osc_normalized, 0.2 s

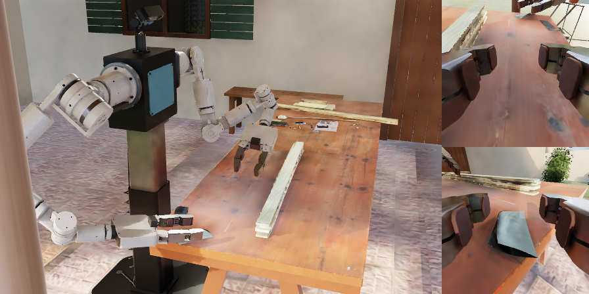R 351 -315 45, 74 66 -15, 66 -75 -4, 93. L 391 165 79, 0 -91 -41, -100 -3 7, 80. Camera 945 -1676 888, -32 88 -34, 94 34 0

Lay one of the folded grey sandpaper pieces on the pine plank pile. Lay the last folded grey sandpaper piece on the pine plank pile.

[-0.002, 0.002, -0.003, -0.001, 0.000, 0.001, -0.84, -0.124, -0.280, -0.042, -0.093, -0.032, -0.017, -0.64]
